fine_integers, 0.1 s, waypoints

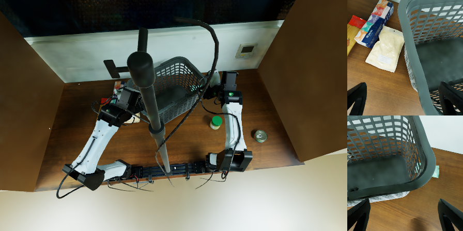R 361 -242 329, 73 28 -63, 32 -95 -4, 81. L 281 163 330, 68 9 -73, 27 -95 14, 82. Camera -164 -29 1014, 47 -3 -88, -8 -100 -1
36058,-24187,32902,-26501,-4108,-12595,8117,28061,16291,32988,28535,4685,11524,8155

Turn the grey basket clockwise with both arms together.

47819,-24869,33554,-27164,-6443,-10722,8024,31630,12872,31161,30497,7882,9552,8038
